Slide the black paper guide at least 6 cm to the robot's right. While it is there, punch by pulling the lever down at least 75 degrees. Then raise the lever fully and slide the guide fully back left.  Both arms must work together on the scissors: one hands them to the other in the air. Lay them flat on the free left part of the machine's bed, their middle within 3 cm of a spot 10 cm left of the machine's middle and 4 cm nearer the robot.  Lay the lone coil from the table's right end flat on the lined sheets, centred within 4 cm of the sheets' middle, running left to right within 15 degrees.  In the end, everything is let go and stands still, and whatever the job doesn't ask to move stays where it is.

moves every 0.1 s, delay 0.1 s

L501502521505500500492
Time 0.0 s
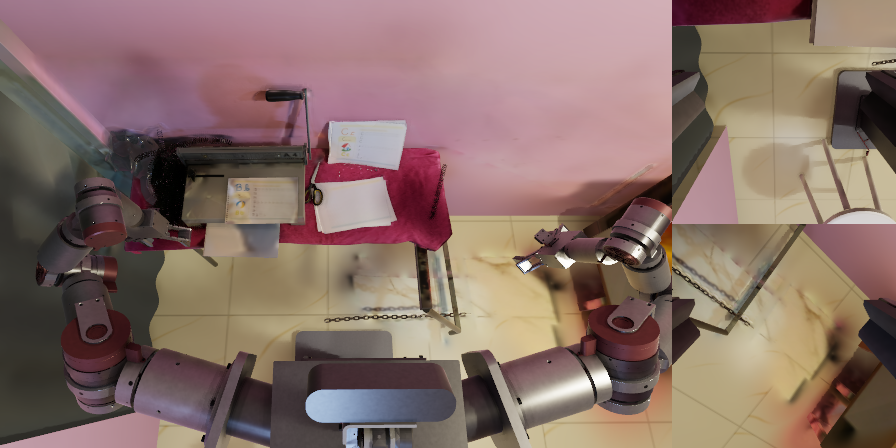C571 R629759326500596529575481564082e676714290 L396756324500600501600500501082e357709298

L503506542509500500492
L503508554512499500483e497494500
L503509559513499500488e497495499
L500508562514499500482
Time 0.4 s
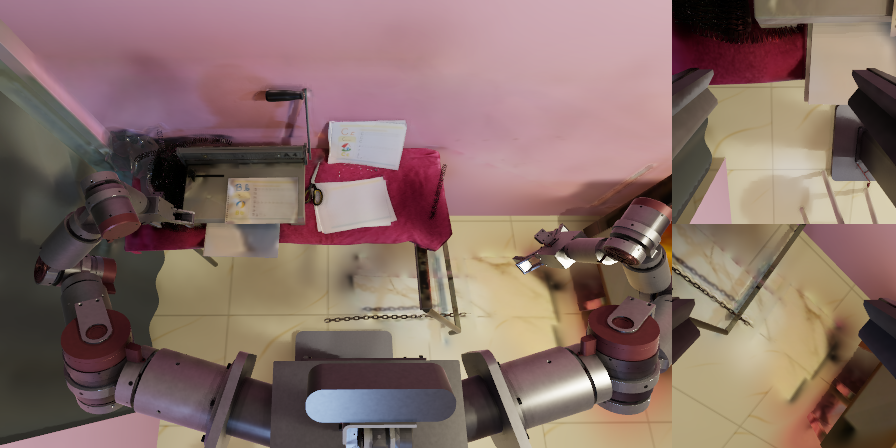C571 R629759326500596529575481564082e676714290 L396758342500599515600499501068e357709298

L502508562514499500489
L503509559513500500483
L503509558513500500489
L502508543509499500489
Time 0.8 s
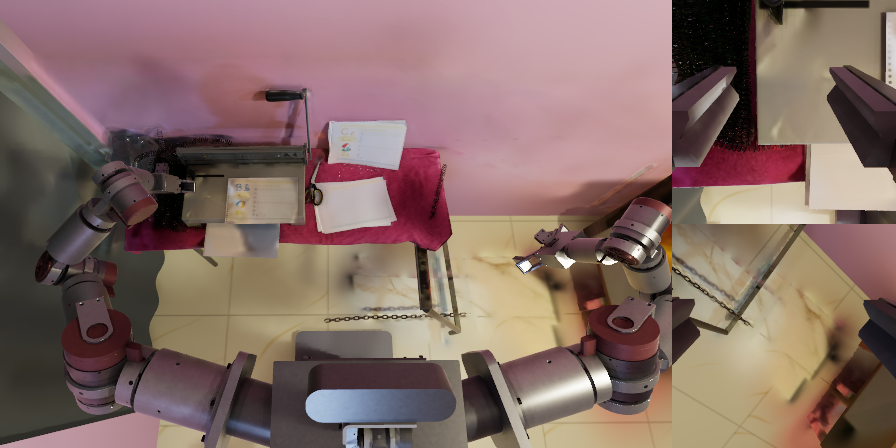C571 R629759326500596529575481564082e676714290 L396759368500593536600499501048e358709298

L503507528506500501495
L503505513
L502503504
L501502500
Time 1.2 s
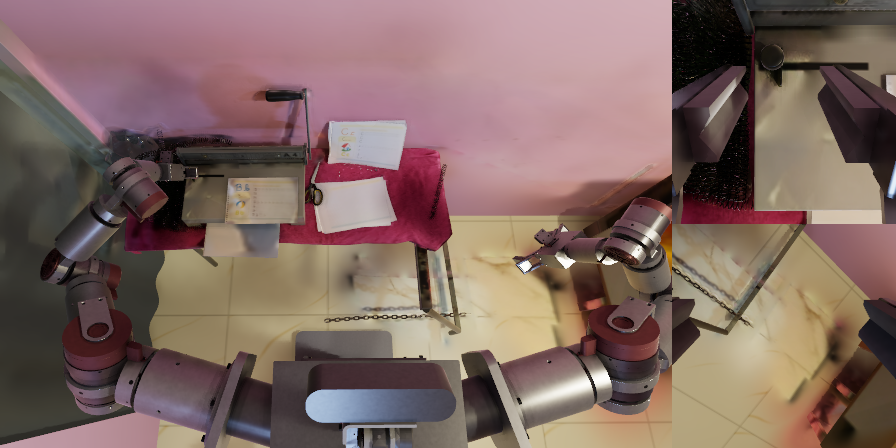C571 R629759326500596529575481564082e676714290 L396761378499590543600500502041e360710299

L502502500
L502502500
L502502500
hold
hold
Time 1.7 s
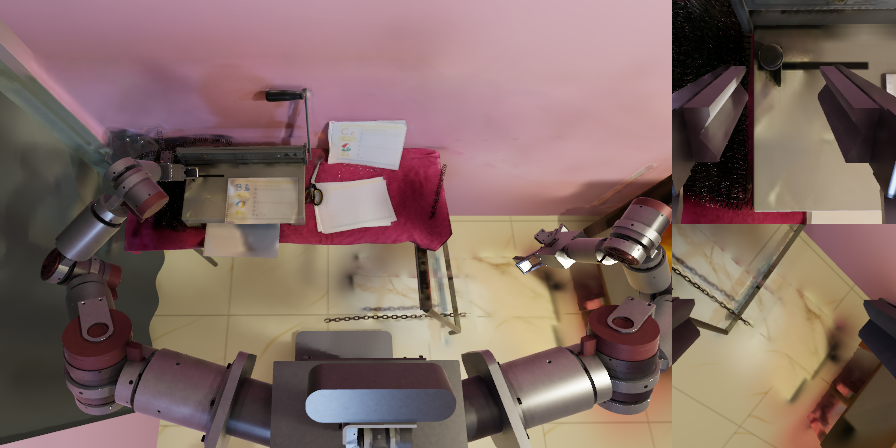C571 R629759326500596529575481564082e676714290 L397761378499590543600500501041e360711299

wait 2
L496514509
L492527518
L492532518
L494532516
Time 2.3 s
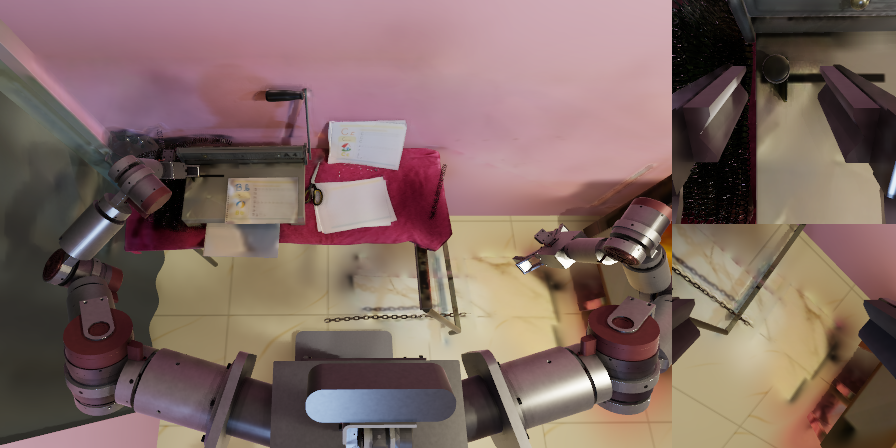C571 R629759326500596529575481564082e676714290 L395768383499590543600500501041e360712298

L497526510500500500491
L499519505500500500491
L506511502499500500482
L512505500499500500487
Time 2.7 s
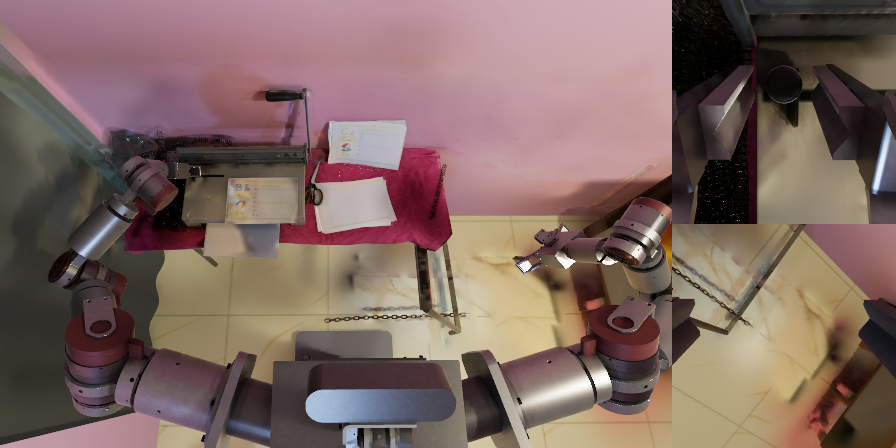C571 R629759326500596529575481564082e676714290 L394778387499590543600500501031e362715298

L525502499500500500491
L536499501
L538500500
L536499500
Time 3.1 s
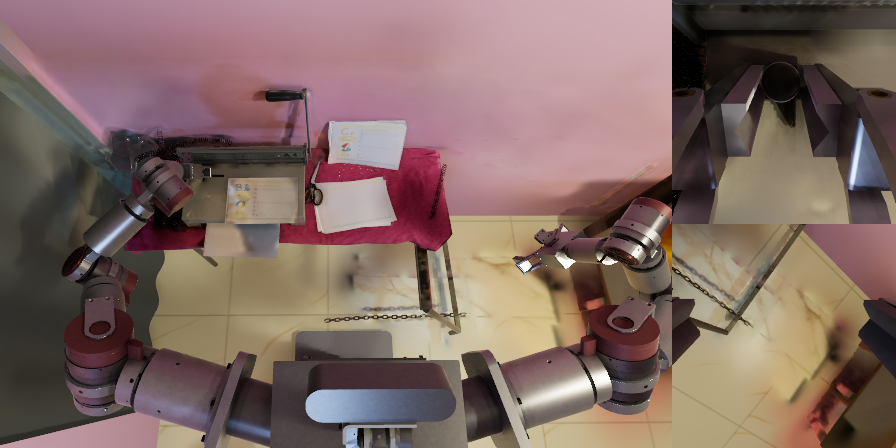C571 R629759326500596529575481564082e676714290 L403779388498590543600501502021e368717301

L523499500
L512499500
L504500500
hold
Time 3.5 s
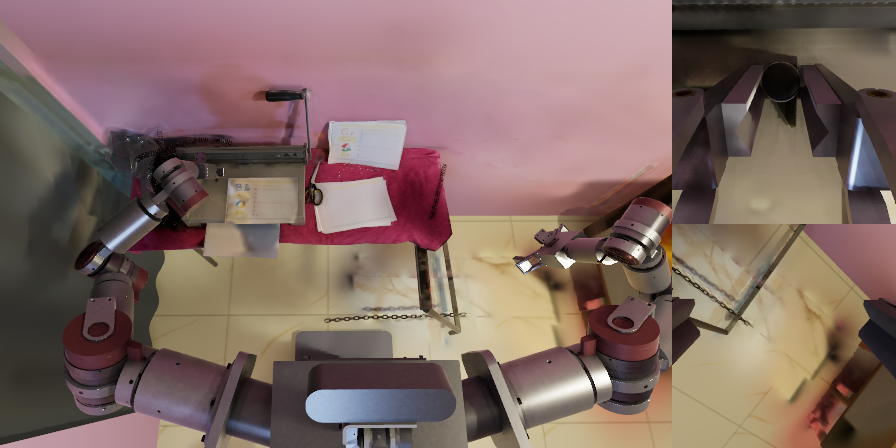C571 R629759326500596529575481564082e676714290 L411779388499590543600500502021e373718304

hold
hold
L500496500500500500511
L501492499500500499511
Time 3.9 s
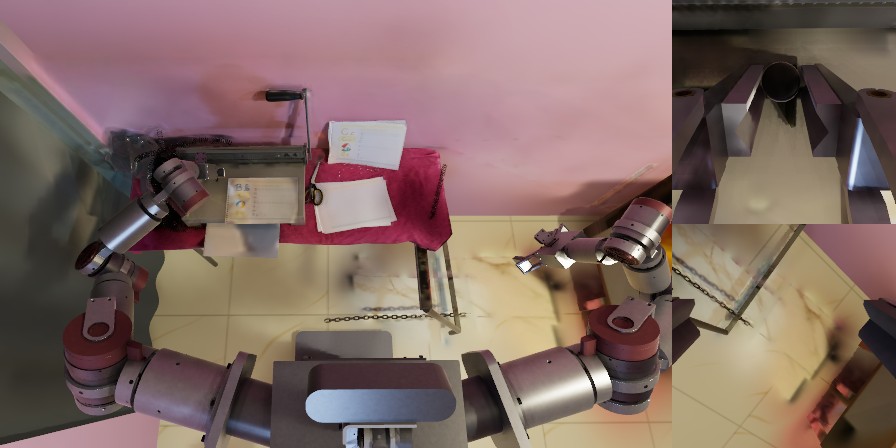C571 R629759326500596529575481564082e676714290 L411779388499590543600500502022e373717304

L504479498502503501513
L507468497505506504507
L516461500512516510507
L524459502518525515505
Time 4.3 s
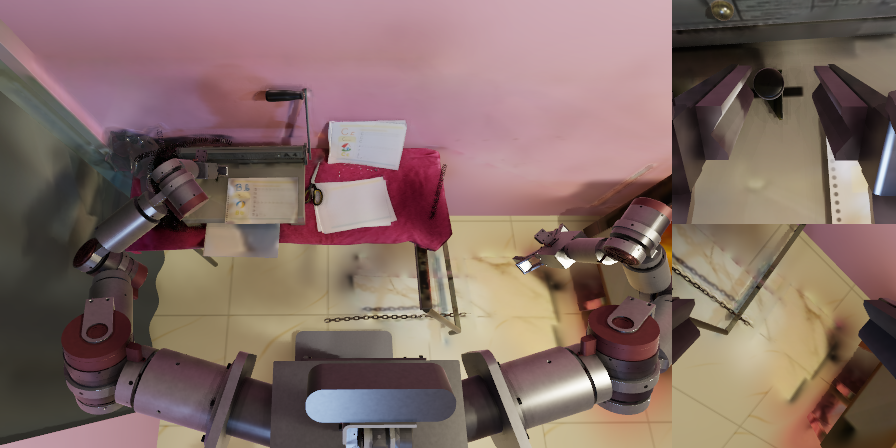C571 R629759326500596529575481564082e676714290 L415769386499588548600505493036e372716305

L529459503521529518507
L531460504523531519505
L534462507523529521506
L535465509522526522500
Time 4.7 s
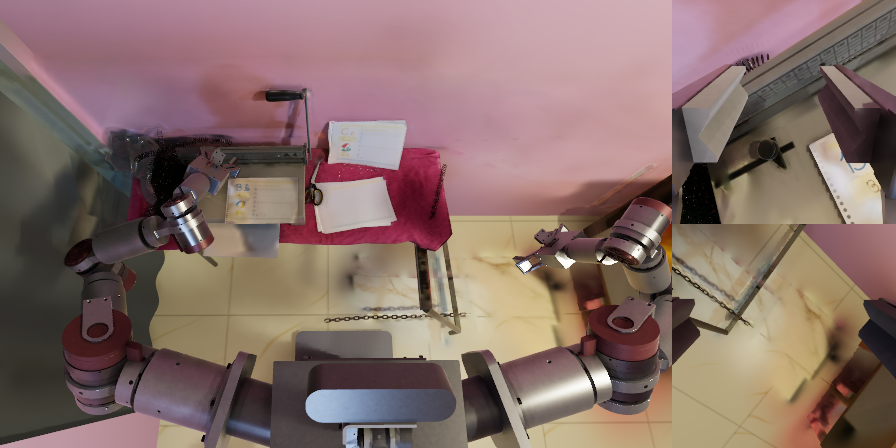C571 R629759326500596529575481564082e676714290 L427751389503569572583538460042e370714304

L541468517523521524500
L544470524524515526500
L550471526524513527500
L552470527525513527500
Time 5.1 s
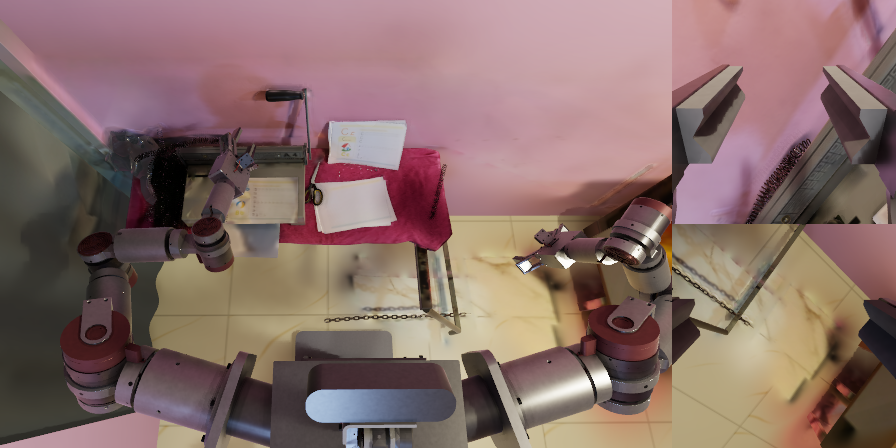C571 R629759326500596529575481564082e676714290 L441740395505547588553573458045e376713308

L550471526524513526500
L549473526523512526500
L537479519518509519500
L526484512512506513500
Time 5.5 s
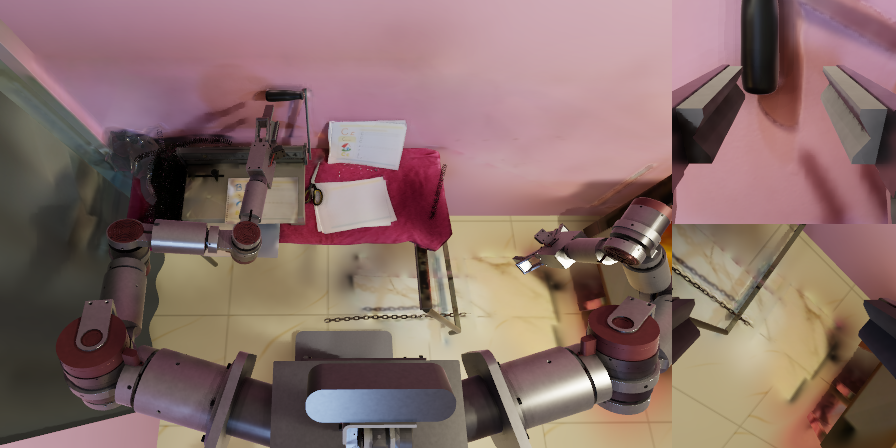C571 R629759326500596529575481564082e676714290 L463729408509515598510598484045e390711315

L511493506506503506500
L504497502
hold
hold
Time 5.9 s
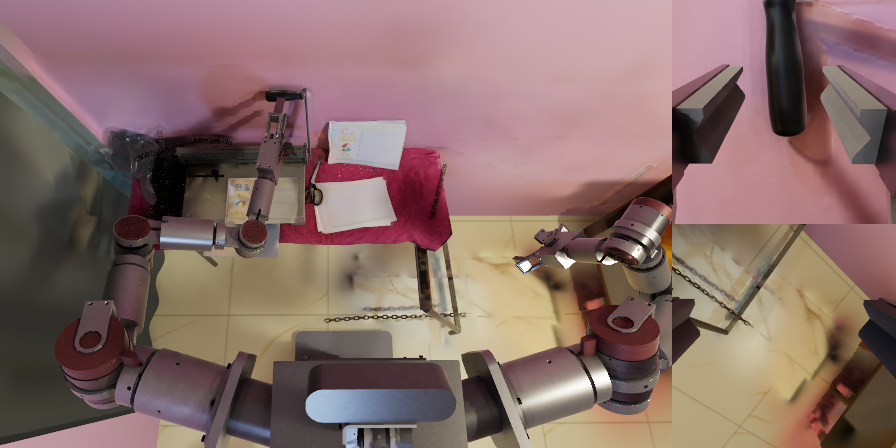C571 R629759326500596529575481564082e676714290 L467725410512508599501600492045e393710316

hold
L501501513
L502502525
L501501526500500501496
L501500521
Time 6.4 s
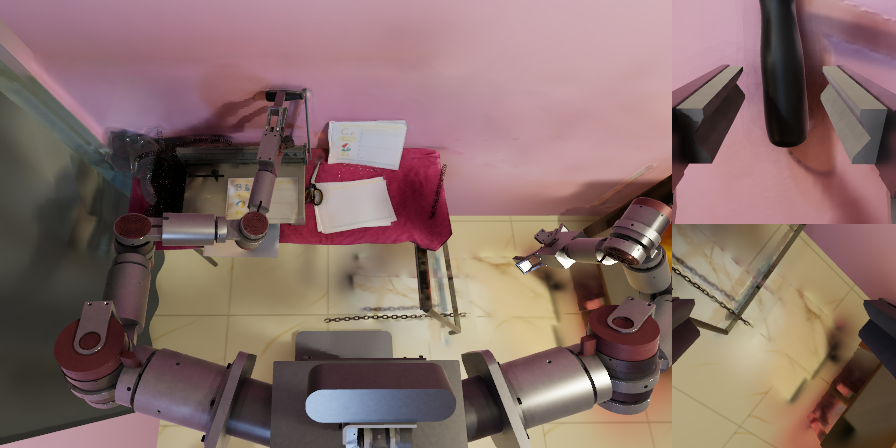C571 R629759326500596529575481564082e676714290 L467726416512508599500600492044e394709317

L501499512500500500481
L501499505500500500483
L501500502500500500482
L500499501500500500489
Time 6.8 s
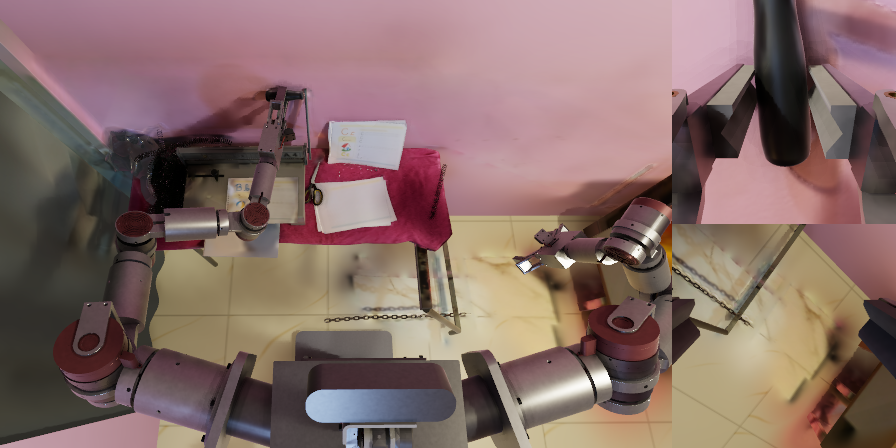C571 R629759326500596529575481564082e676714290 L467727421512509599501600491029e395707318

L500499500500500500490
L500499500500500500490
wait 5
L500497489501501501490
L501494477502503500490
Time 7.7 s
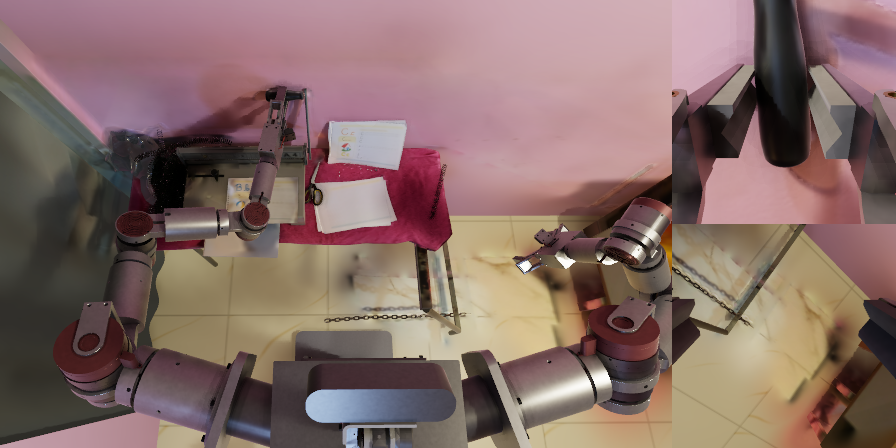C571 R629759326500596529575481564082e676714290 L467727420512509599501600491029e395708317

L500493464503504500490
L499494456503505501490
L500497464501504501504
L499499475
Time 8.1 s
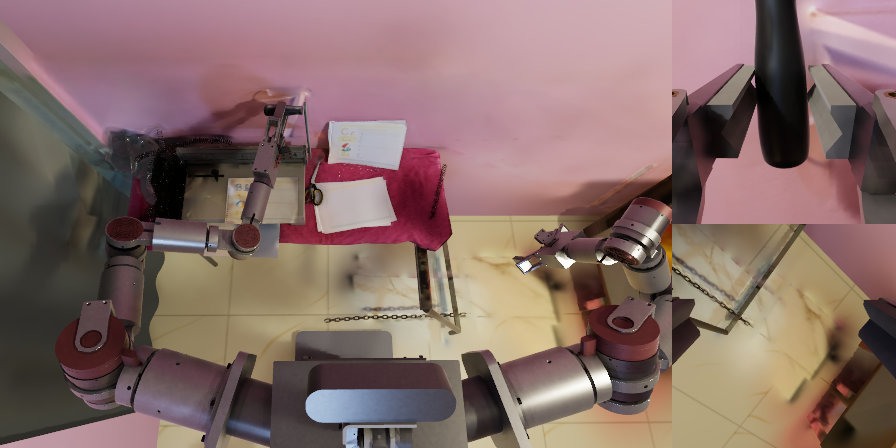C571 R629759326500596529575481564082e676714290 L468724406518506598501600494029e389710315

L499500489495501500515
L500500498491501500515
L499501503479500500515
L500504503468500500506
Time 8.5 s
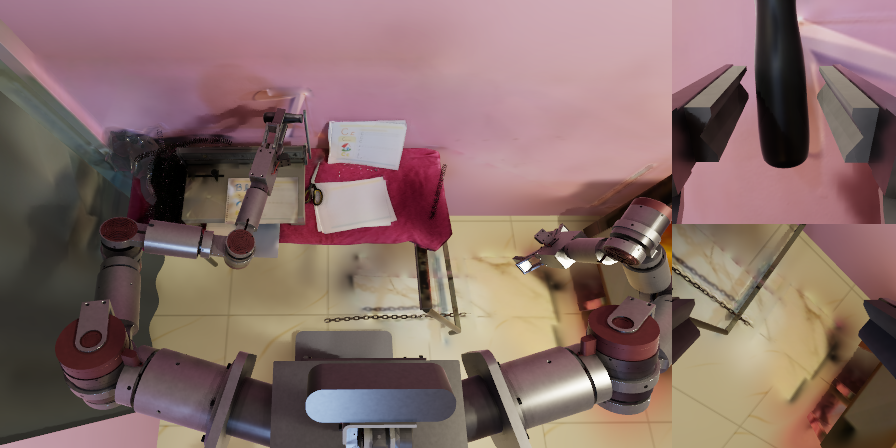C571 R629759326500596529575481564082e676714290 L468724401520512597500599487041e387709315

L502501503463500498500
L503500502461500498500
L504500490468501497493
L506498478475501495492
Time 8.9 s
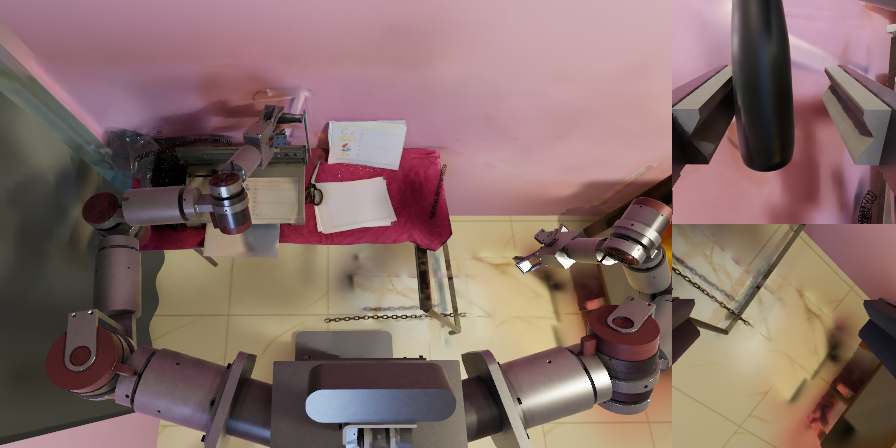C571 R629759326500596529575481564082e676714290 L467728402520563575500577436046e389690322

L503505463489502496489
L502509451501503496492
L499520448507505497495
L498526449509505497500
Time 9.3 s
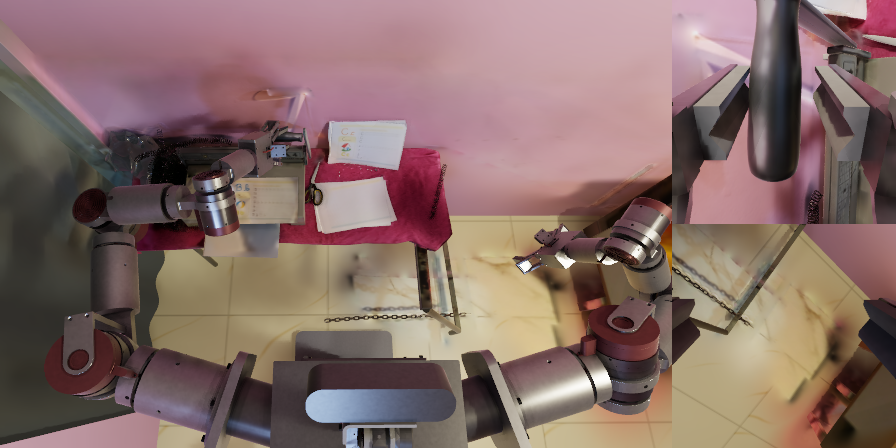C571 R629759326500596529575481564082e676714290 L470729386527569568502570428036e386689321

L498534452510504497500
L498539454511504497500
L498545458511505498500
L498549460510505498500e480558457
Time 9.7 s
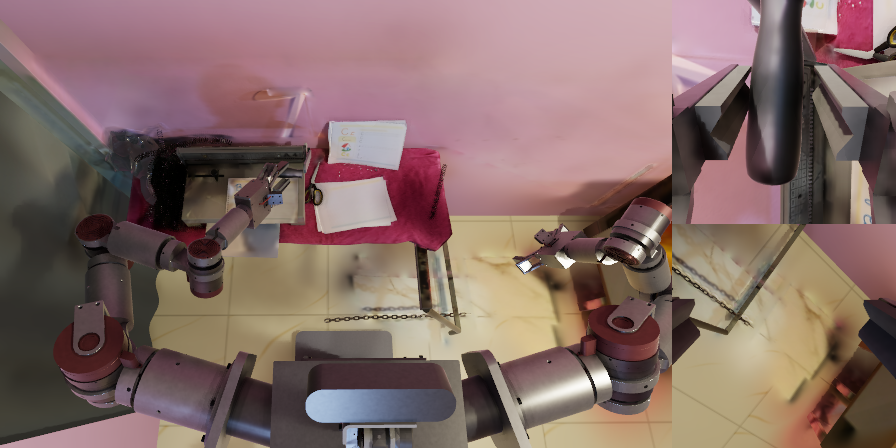C571 R629759326500596529575481564082e676714290 L470741368535555576502581441035e378706313

L498543470507504499500e482547459
L498536477505503499500
L498519489503501499500
L498509495
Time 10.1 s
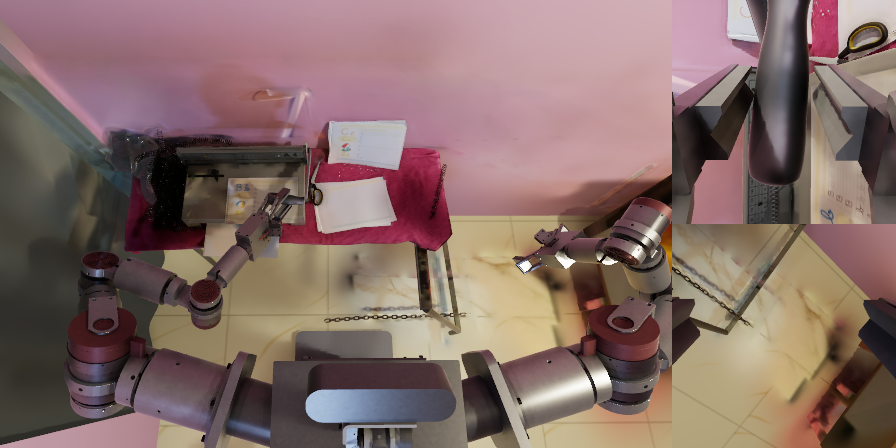C571 R629759326500596529575481564082e676714290 L470754358540545580502587450035e373721300

hold
hold
hold
L500483508500499501500
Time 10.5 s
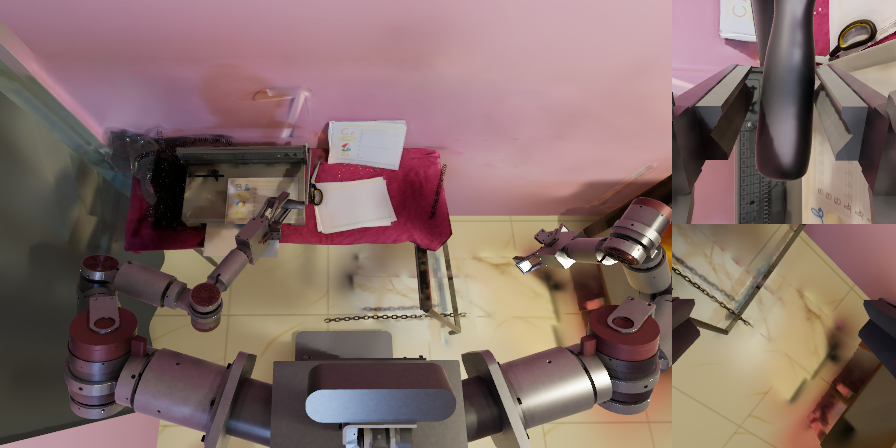C571 R629759326500596529575481564082e676714290 L470757357540545580501587450035e372722299

L500467516500498502500
L501457524500497501495
L501455530501496501495e521487522
L502456535502495502490e523487521
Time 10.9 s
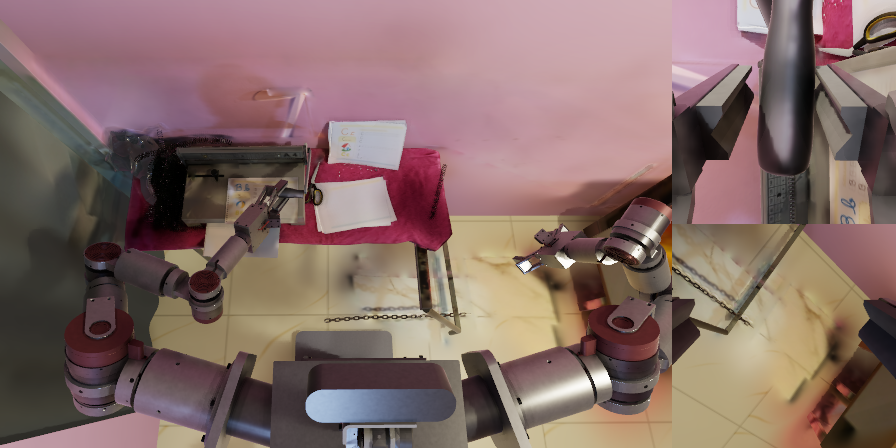C571 R629759326500596529575481564082e676714290 L469746363535548580500586449034e376718305

L502460537501495502492
L502463540505496502493
L502465543509495501500
L501473546513495502500
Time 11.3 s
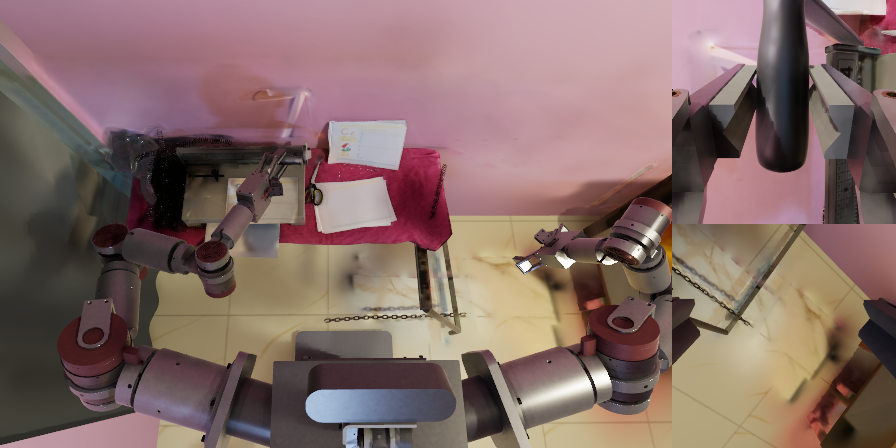C571 R629759326500596529575481564082e676714290 L468733377529546584500588452028e383712312

L501477549515495502500
L500485550516495502506e507506499
L500491550517495502500e509509498
L500500548516495502500
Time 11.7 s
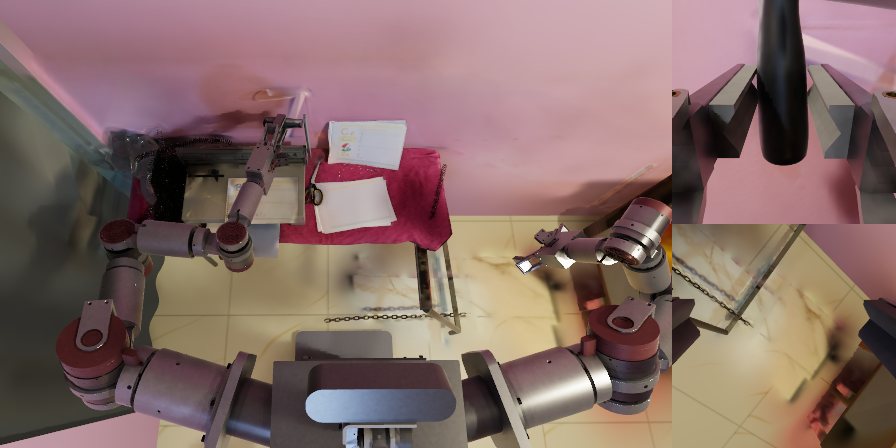C571 R629759326500596529575481564082e676714290 L468724400520527594501596473028e388711314

L500504546514496502500
L501504532510497502500
L501504519506498502500
L501501508
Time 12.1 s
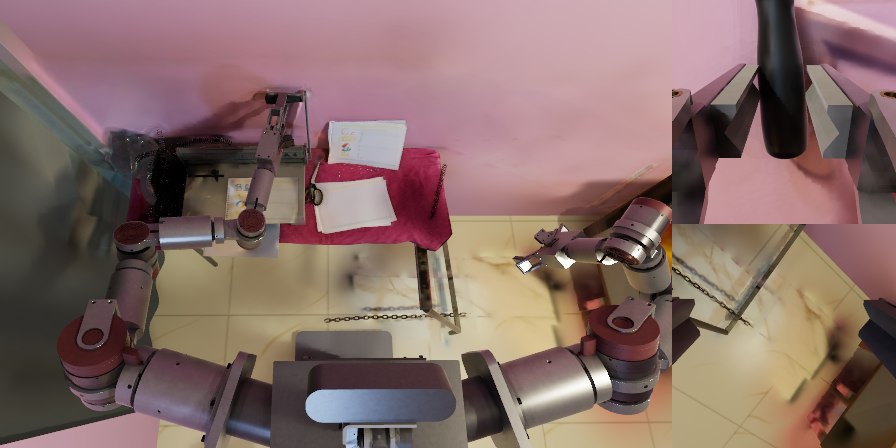C571 R629759326500596529575481564082e676714290 L468726415514511598501599488027e393713314

L501499502
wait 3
L500498500
hold
L500500502
L500501503
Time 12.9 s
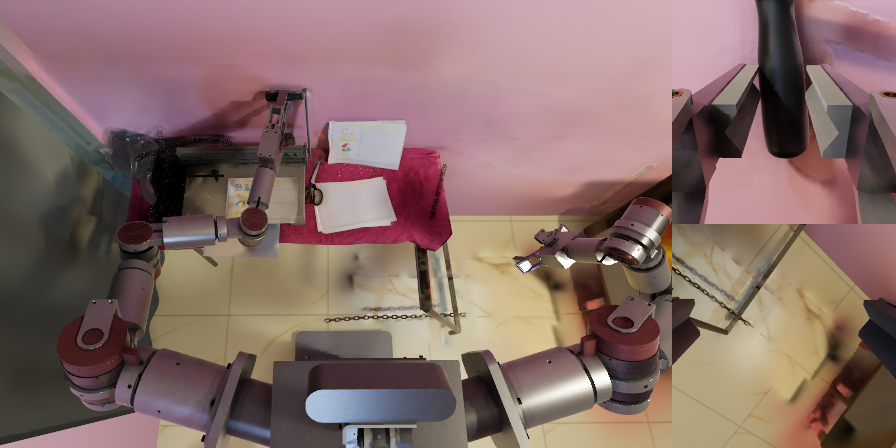C571 R629759326500596529575481564082e676714290 L468726417513509599500600490027e394714314

L500501502500500500514
Re510487498 L500501501
Re512484497 L500501499500500499513
R503498501 L500501497500500499505
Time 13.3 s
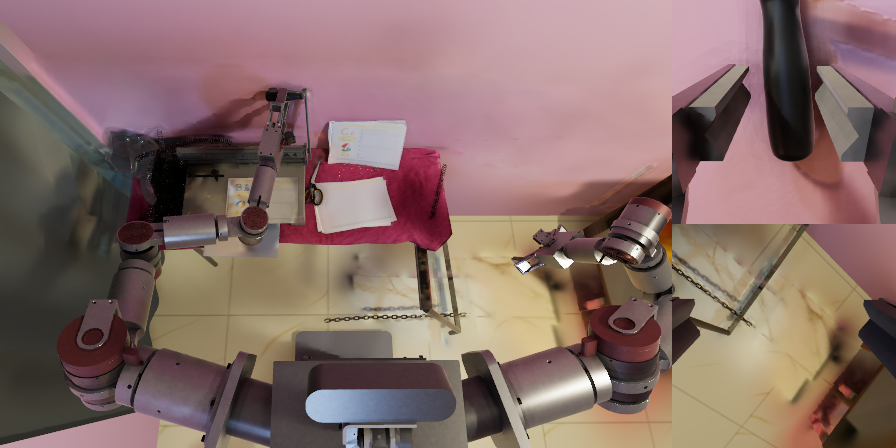C571 R629759326500596528575481564082e677712290 L468726418513508599500600492039e394714314

L498501484499500500509
L495500472499500500508
L483508467493497493505
Re508489499 L472514466487493486500
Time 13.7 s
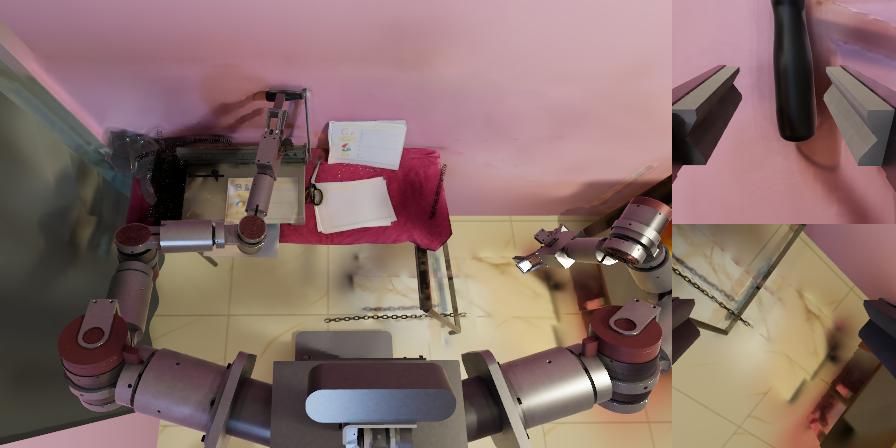C571 R629759326500596529574481564082e679711290 L466724410513509599502600491048e392715313

Re508488499 L458524471480489478500
L450532475475486473500
R497500501 L446534477472485471500
R495501502500500501500 L447534476472485470500
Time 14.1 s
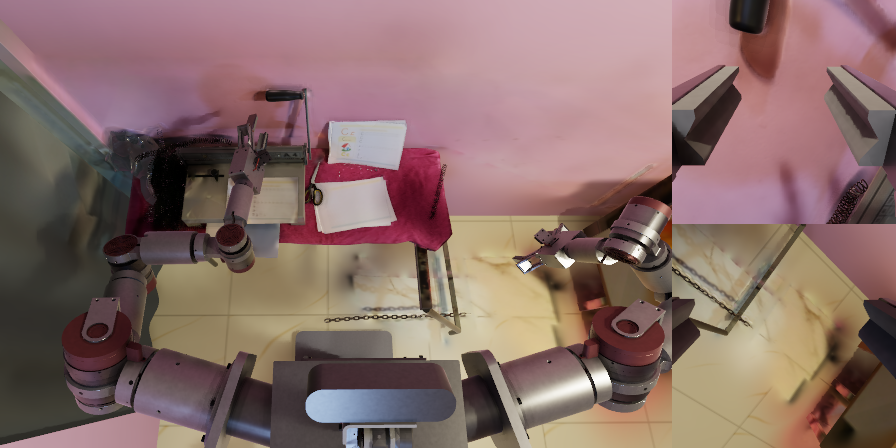C571 R629759326500596529575481564082e680708290 L449733399504535594538586467049e384719308

R481501508503500505500e502497499 L448533477473483471500
R470501513505500509500e501500500 L449534478473482472500
R461500517506499511500 L456538483475476474500
R456502518506499511500 L461542487476471477500
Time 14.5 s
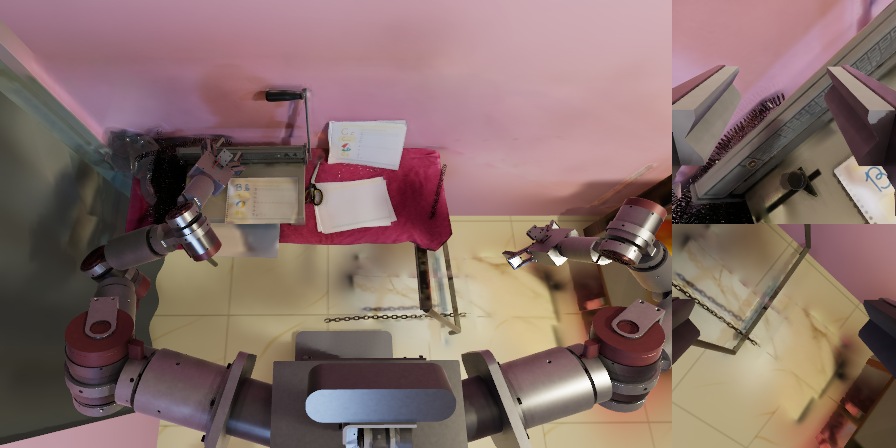C571 R620759330492594534576484563082e679710290 L428747390503566575578545457049e375721303

R454502519507499512500 L470544489476469479492e509501505
R454502518507499512500 L473544492477467480492e510498508
R455502517506499512500 L481540497482475485491
R453502518506499512500 L487538500487483489500
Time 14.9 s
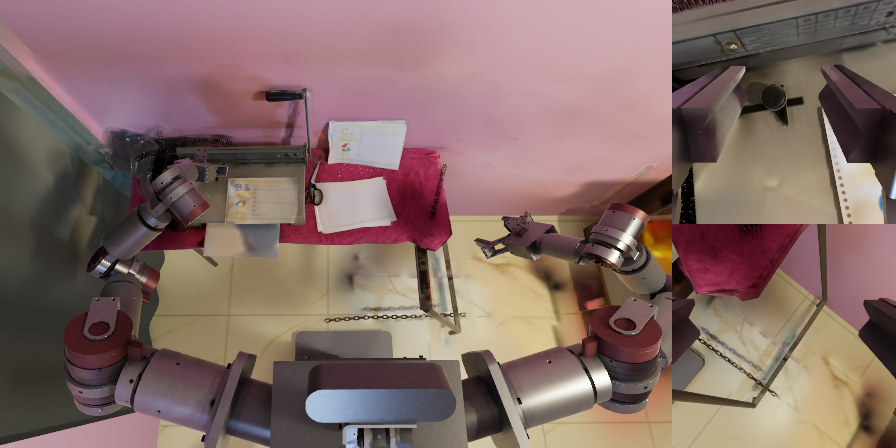C571 R602758339476587544578490562082e676715291 L414765386498587550599508490041e377721303

R454502518506499512500 L495532502494491494495
R453502517507499512500 L500526503498498498500
R453505515505500509500 L499518501499500499486
R452507513503500506500e464526514 L497511500499500500487
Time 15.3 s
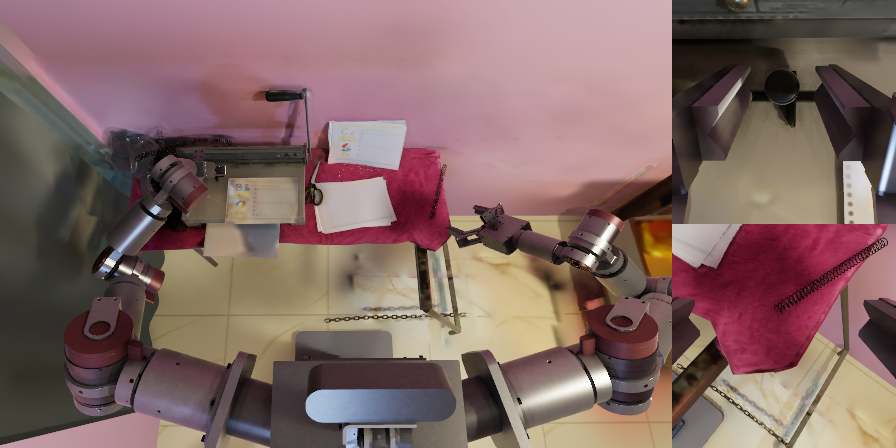C571 R583759347462577552579497561082e669722291 L411776388499590543600500502034e378723303

R450507512501501503494e450526523 L486505500500500500487
R449509509499502501494 L475502499500500499494
R446507510500502501490 L466502498
R447507511501502501494 L462501499
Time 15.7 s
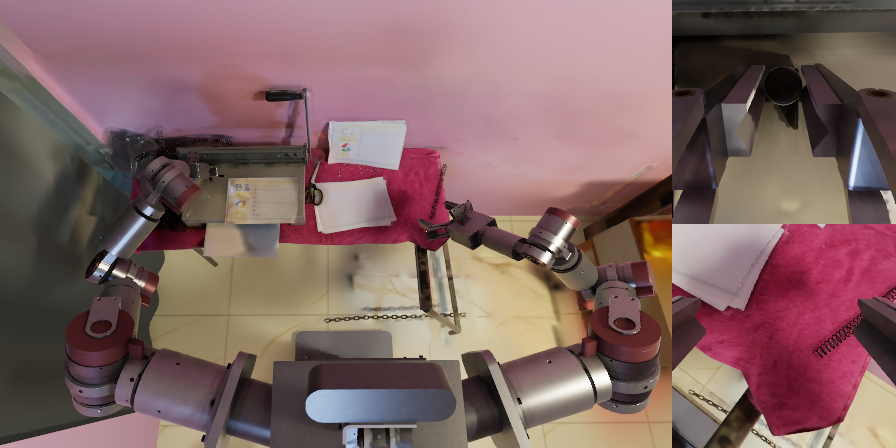C571 R565763352462575554582500557077e650732298 L405778388500590543600499500021e374723300

R448508510501502500491 L468501499
R448507511500502500494 L476502498
R448506511500502500492 L486501498
R449506512501502500495 L491501499
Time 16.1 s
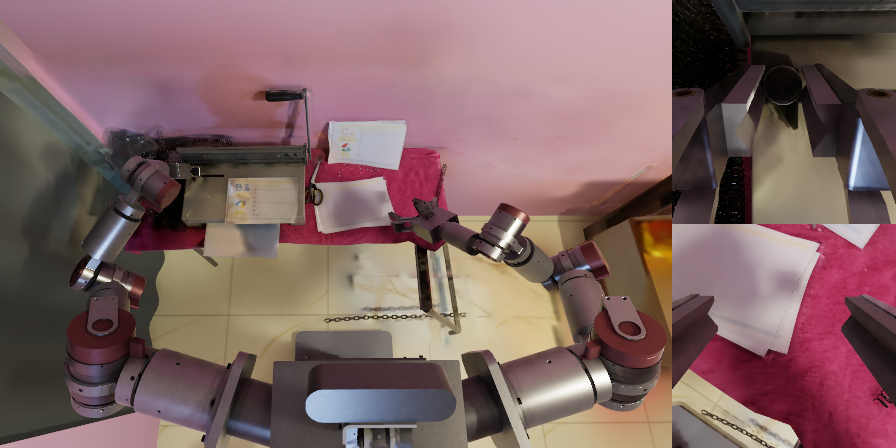C571 R546767357466576555586501552067e629735304 L394778388500590543600499501021e367722297

R449507512501502499492 L496501499
R449507513501502499494e450497499 L498501499
R449505513502502500491e450497494 L498501499
R449506512501503501494 L498501499
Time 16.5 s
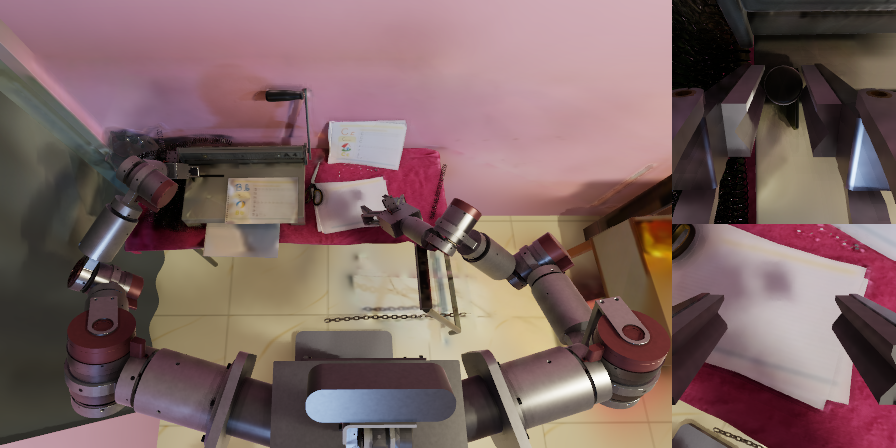C571 R527771362470577557588500547058e608734304 L393778388501590543600498500021e367722296

R449505513501502500492 L498501499
R449504515502502500495 L498501500
R450503516503503500492e453481493 L498501499
R451502516503502500494e452476490 L498501499
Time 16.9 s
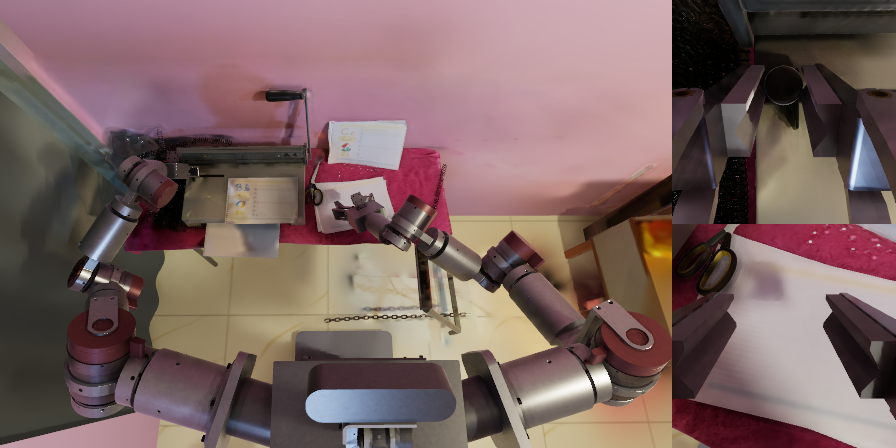C571 R507776366474577558591501541049e590730301 L393778388501590543600498500021e367722296

R461500512502501500494 L498501499
R473496512502501500500 L498501499
R486493512 L498501499
R494491510503500501500 L498501499
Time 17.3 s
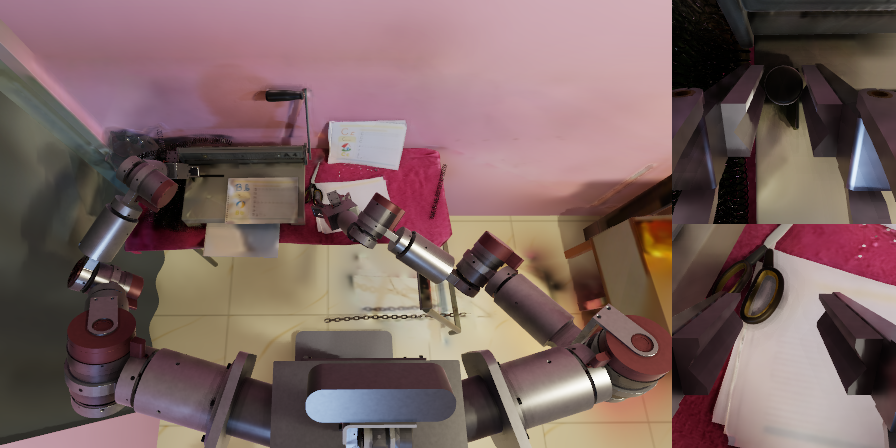C571 R494779368476578558592500539043e576723298 L393778388501590543600498500021e367722296

R499492510503500501500 L498501499
R500493511503500501500 L498501499
R500493511503500501500 L498501499
R500493510503500501500 L498501499
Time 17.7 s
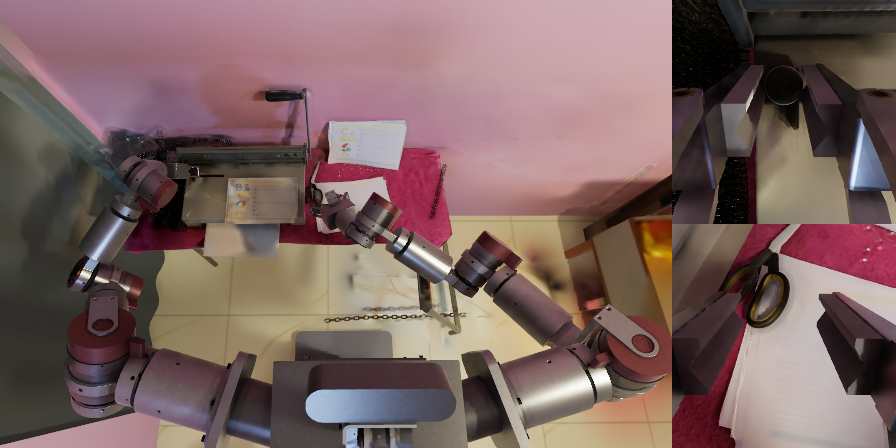C571 R493778368476578558592500538043e575722298 L393778388501590543600498500021e367722296

R501496507 L498500500
R501497504 L498501499
R500498502 L498501499
L498501499
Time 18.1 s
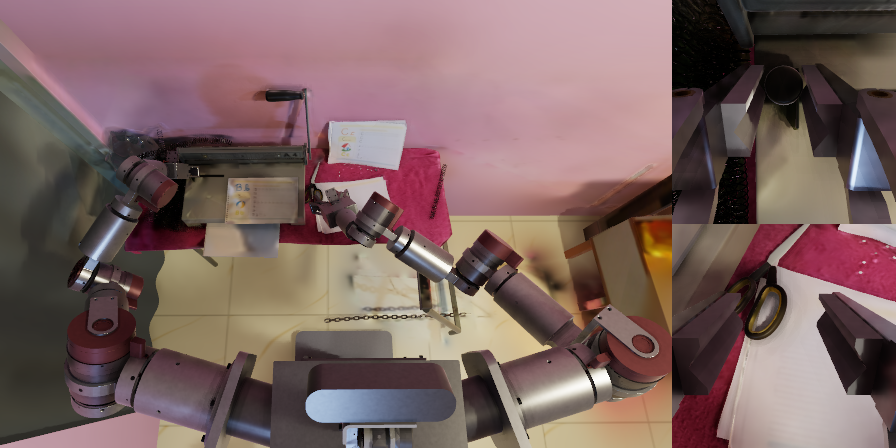C571 R493777370475577559592500539043e575722298 L393778388501590543600498500021e367722296

L498501499
L498501499
R498509510500500500486 L500496499500500501513
R496519519500500499486 L502492498500500501513
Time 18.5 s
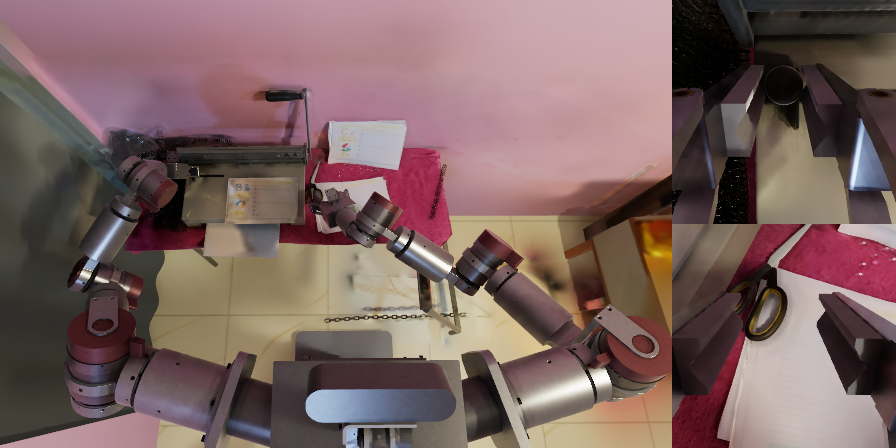C571 R493777371475576560592500539040e575721298 L393778388501590543600499500023e367722297

R495522521500500499479 L505479494499499500511
R493521518500500500487 L509467490
R496518510500500500492 L521468486499498500500
R497517501 L531474482498497500500
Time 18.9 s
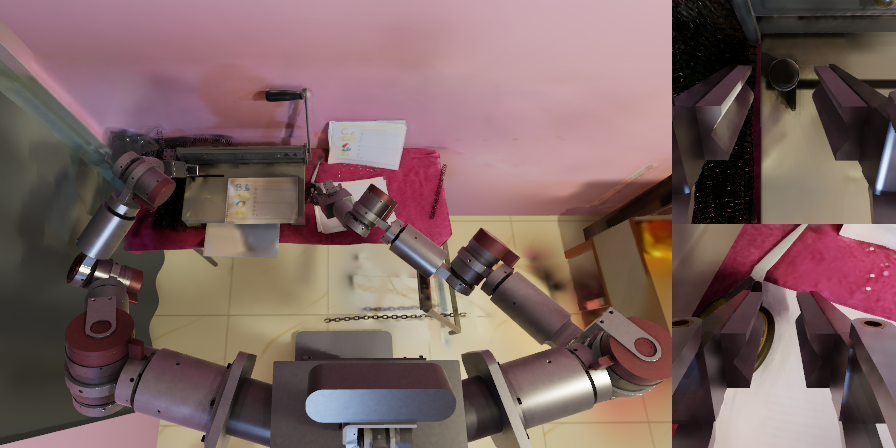C571 R492786379476576560593499538018e571718298 L394769384498591542600500503035e368719300

R498512500 L539478480498498499500
R499509500 L540479480498497499500
R499504500500500500489 L541480480498497500506
R500501500500500500489 L541479480498498500506
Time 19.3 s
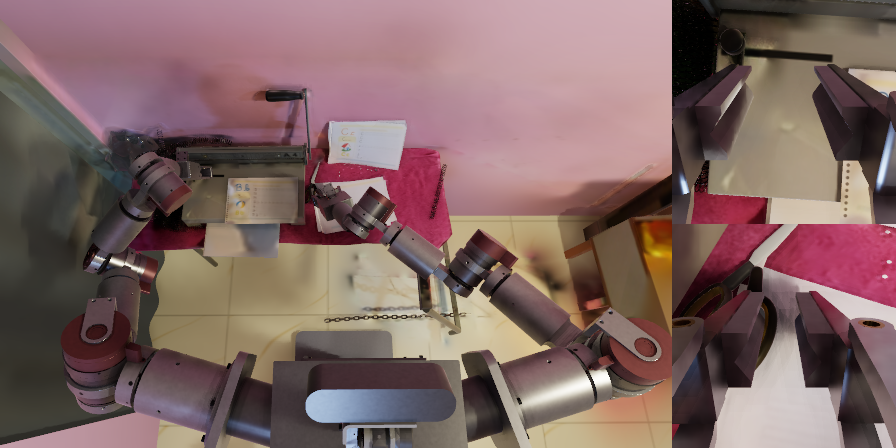C571 R491790380475576560592500539015e570718297 L408760376496592539600500510036e377718307

R500500500500500500488 L542479479497498499506
R500500500500500500494 L541479479497497499500
R499500499500500500495 L534483484e524484515
R499500499500500500495 L526487488499499500500e513484511
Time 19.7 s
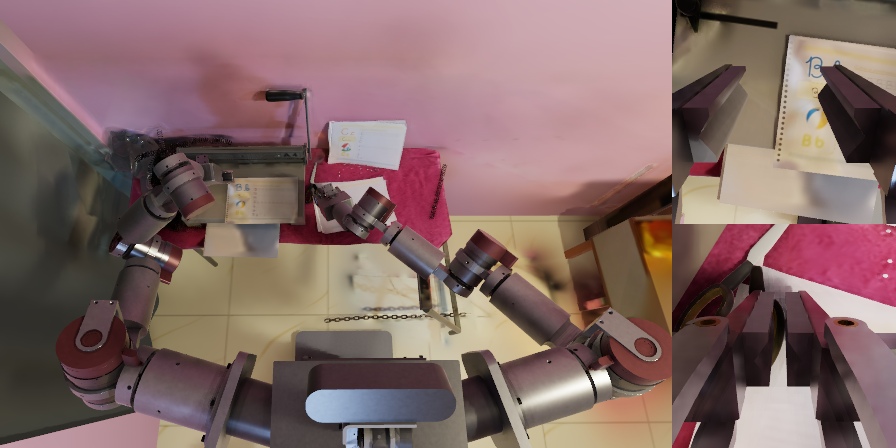C571 R491791380475576560592500539006e570718297 L424752368495594535599500515042e390714314

L512493494
L505498498
hold
hold
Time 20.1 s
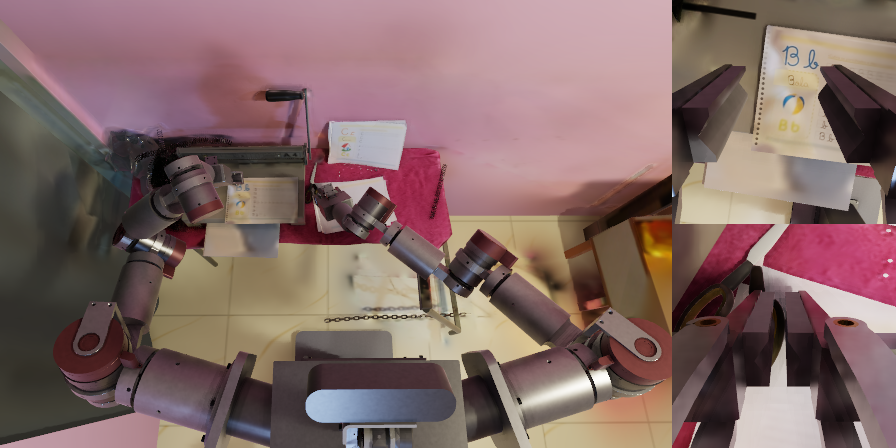C571 R491791380475576560592500538006e570718297 L429749366495594534599500516042e393711316

R505499494
R510498488
R515499484 L506501498499501499500
R517497484 L512501498499500498500e497492503
R515487484 L526501496498500495500e503491505
